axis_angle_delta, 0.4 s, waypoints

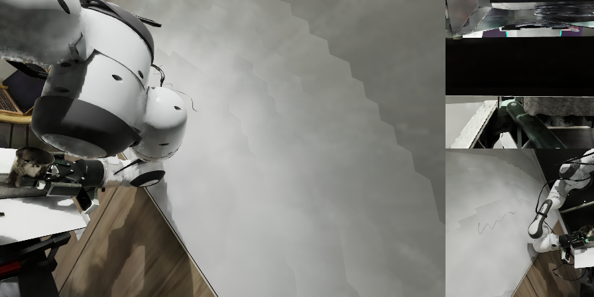R 298 20 107, -100 -3 3, 3 -100 -1, 61. Camera 138 -462 499, 83 49 -25, 54 -65 54

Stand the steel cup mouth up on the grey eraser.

position: 0.0 0.1 -0.1; rotation: -0.34 -0.17 -0.92 0.5; gripper: 8.8
